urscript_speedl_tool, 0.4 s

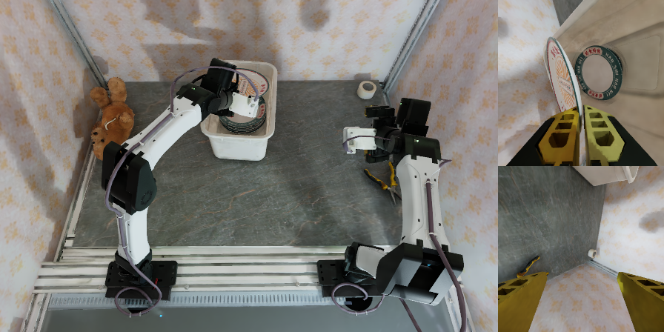R 330 690 501, -9 71 70, -9 -71 70, 93. L -51 713 649, 25 70 67, -22 72 -66, 5. Camera 946, 0 87 50, 100 0 0

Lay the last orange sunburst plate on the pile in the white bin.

speedl(in_tool([0.000, 0.000, 0.000, 0.00, 0.00, 0.00]), a=5) # right
rq_move(0) # right
speedl(in_tool([-0.002, 0.057, 0.094, -0.15, 0.02, 0.01]), a=5) # left
rq_move(255) # left
